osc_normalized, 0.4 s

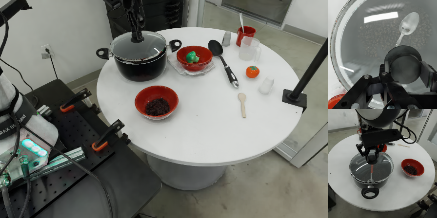R 528 178 173, -1 -1 -100, 25 97 -1, 46. Camera 69 -459 573, 45 48 -75, 70 -71 -4

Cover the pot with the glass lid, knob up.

[0.004, 0.002, -0.042, 0.000, 0.000, 0.000, 0.88]
